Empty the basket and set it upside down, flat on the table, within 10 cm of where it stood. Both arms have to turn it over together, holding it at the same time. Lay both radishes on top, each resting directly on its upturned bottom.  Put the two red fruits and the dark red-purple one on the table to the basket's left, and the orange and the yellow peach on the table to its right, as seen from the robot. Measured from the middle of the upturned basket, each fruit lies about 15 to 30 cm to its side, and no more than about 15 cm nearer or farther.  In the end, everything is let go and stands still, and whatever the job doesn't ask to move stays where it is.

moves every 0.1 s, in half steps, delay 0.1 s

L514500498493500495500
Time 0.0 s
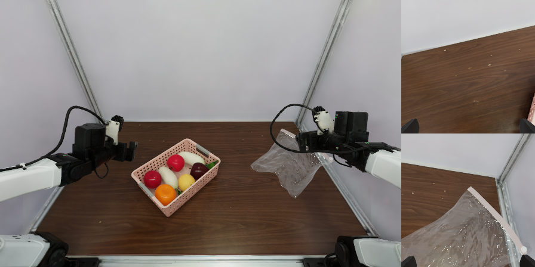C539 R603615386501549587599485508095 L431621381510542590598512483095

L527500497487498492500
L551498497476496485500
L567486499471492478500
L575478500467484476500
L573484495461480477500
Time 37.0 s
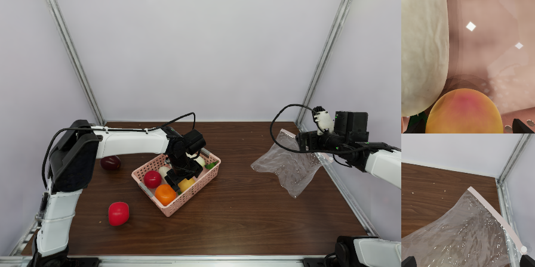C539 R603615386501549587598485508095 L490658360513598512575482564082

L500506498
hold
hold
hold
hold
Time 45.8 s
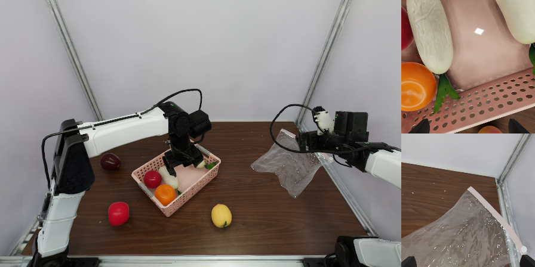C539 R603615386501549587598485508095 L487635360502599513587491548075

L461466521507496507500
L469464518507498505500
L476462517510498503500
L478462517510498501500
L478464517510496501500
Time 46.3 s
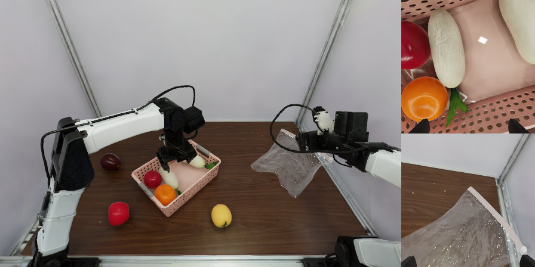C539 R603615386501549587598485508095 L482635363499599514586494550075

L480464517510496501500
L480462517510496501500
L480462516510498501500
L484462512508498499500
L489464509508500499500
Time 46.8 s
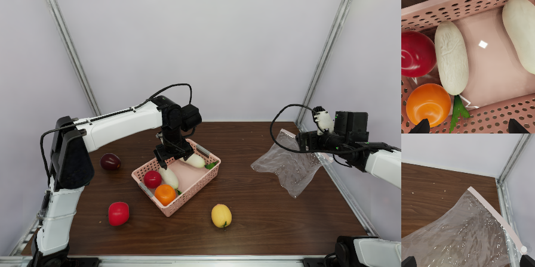C539 R603615386501549587598485508095 L479634366497599515585495552075

L493464505508500499500
L495464505508500499500
L496464503508500497500
L496466503508500497500
L496472503506500499500
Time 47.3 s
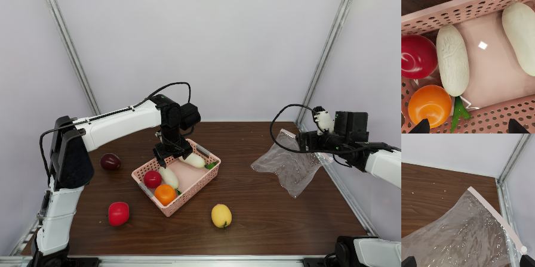C539 R603615386501549587598485508095 L479633366497599516585494552075

L496476501
L498486502
hold
hold
hold
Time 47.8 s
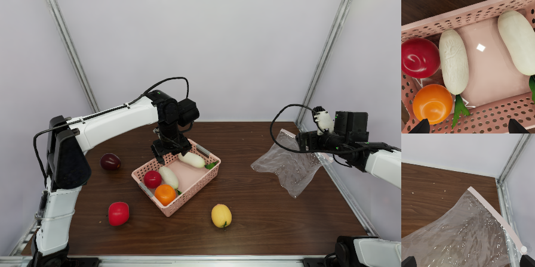C539 R603615386501549587598485508095 L478630366497598518585493552075

hold
L502504500
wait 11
L488508486500492500495
L471516474500484500495
L469544476500484500492
L477560491502486498494
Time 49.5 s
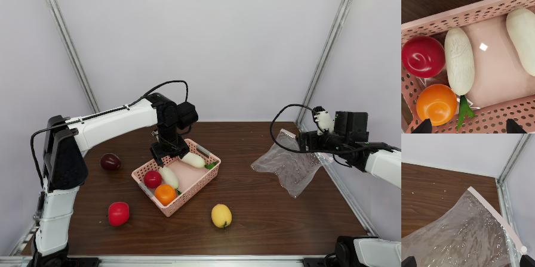C539 R603615386501549587598485508095 L474633363494599515584497554069

L493574507507492495495
L499588520507494495500
L499586524507494495500
L502570529507494495500
L505560527507496495500
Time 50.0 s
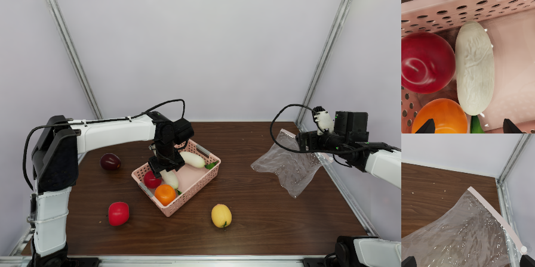C539 R603615386501549587598485508095 L472647364495599516582495557065

L503550521
L498554512
L495554509
L493558505497498506500
L490556503495498505500
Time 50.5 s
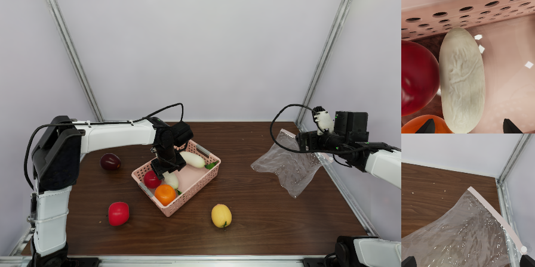C539 R603615386501549587598485508095 L474652367499598520581490557065

L490554503495500505500
L490550501495500505500
L490550501495500505500
L490548499495500505500
L488544496495500505500
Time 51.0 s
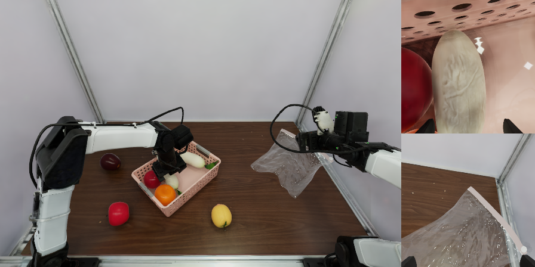C539 R603615386501549587598485508095 L474655368499598520581489557065

L488538496495498505500
L488534496495498507500
L489532494493498507500
L489532494493498507500
L489530494495498507500
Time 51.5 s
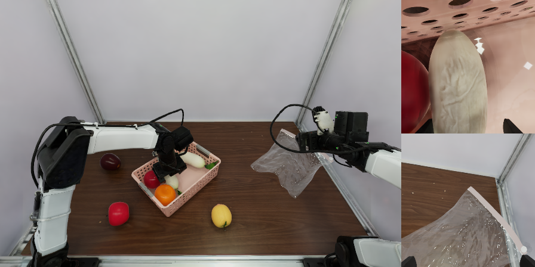C539 R603615386501549587598485508095 L474657368498598520582490557065

L489524494495500505500
L490514497
L494508497
L496504499
L498504498
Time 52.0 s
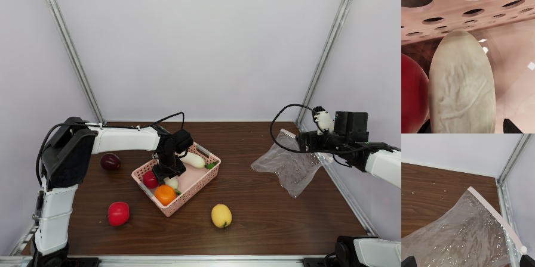C539 R603615386501549587598485508095 L473660367496598518581493558065

hold
hold
hold
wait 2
L500500500500500500495
L500500500500500500495
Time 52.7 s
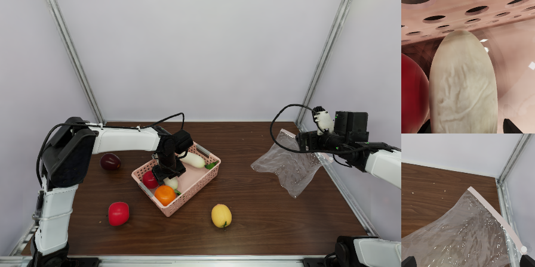C539 R603615386501549587598485508095 L472660367496598518582493557063

L500498500500500500492
L500498500500500500492
L500498500500500500492
L500498500500500500492
L500498500500500500492
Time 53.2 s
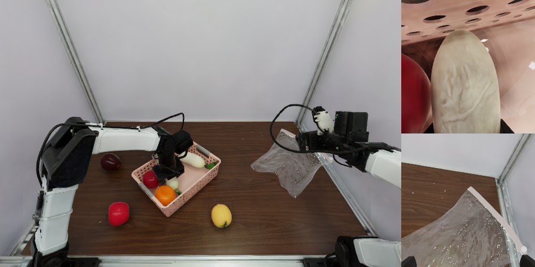C539 R603615386501549587598485508095 L472660367496598518582493557051

L500498500500500500492
L500498500500500500495
L500498500500500500495
L502476500500500500506
L504450503
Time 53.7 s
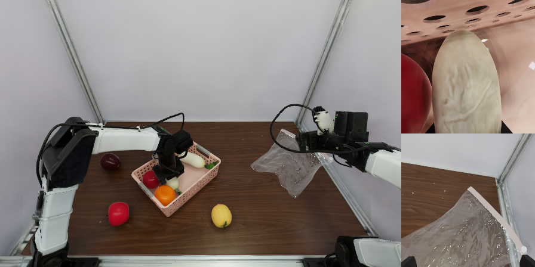C539 R603615386501549587598485508095 L472660367496598518582493557050

L507408505498506500500
L515370508498512500500
L501350504496518499500
L479350493492524503500
L439396476487524504500
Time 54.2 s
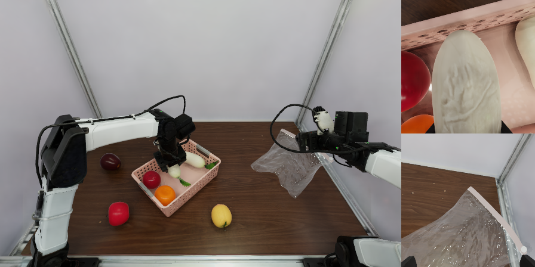C539 R603615386501549587598485508095 L475641371498598520585491552050

L413432469485524504500
L402456465486524502500
L406464465490524497500
L413468470495526493500
L419476473495526491500
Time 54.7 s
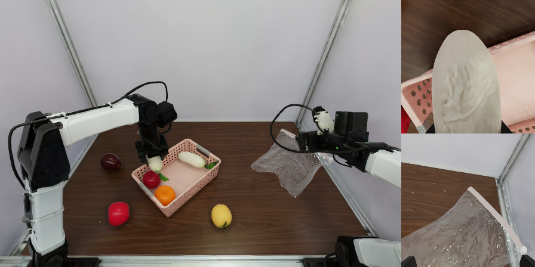C539 R603615386501549587598485508095 L455635367493599511590502543050

L424478480500528488500
L427482486502528486500
L427484486502528486500
L429482489504528486500
L429482491506528487500
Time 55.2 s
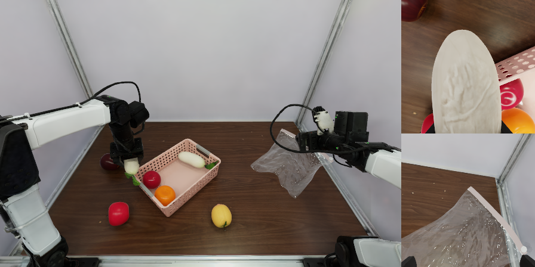C539 R603615386501549587598485508095 L436635364496600507595502532050

L431486489506528487500
L431486491508530487500
L431486491508530487500
L431488491508530487500
L428488493510530487500
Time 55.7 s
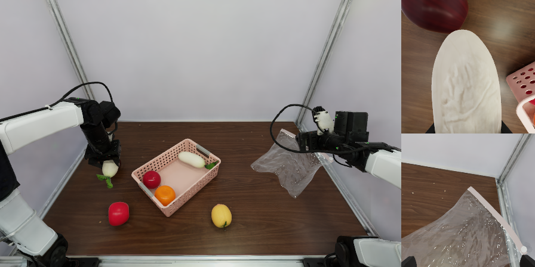C539 R603615386501549587598485508095 L420635361499600506597500522050

L428488493510532487500
L430488493510532487500
L432492495512532487500
L432496493511534489500
L434498493513534490500
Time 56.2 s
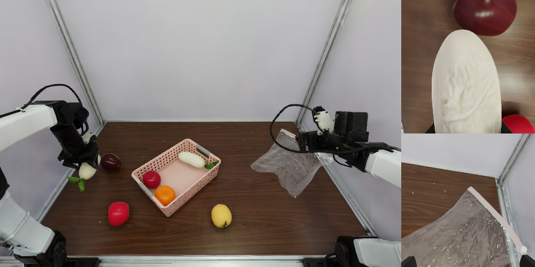C539 R603615386501549587598485508095 L400636358503600506599496510051

L444516497515534490500
L455536502517534490500
L467548506517532490500
L486556514521530493500
L499556524521528493500
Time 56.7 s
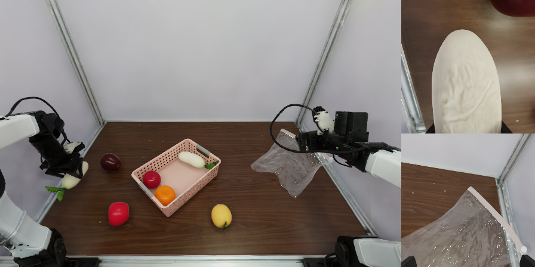C539 R603615386501549587598485508095 L387645354507600506600493496051

L509556525521524493500
L510546530521520493500
L508532529519514494500
L508526529515510494500
L509522527513506494500
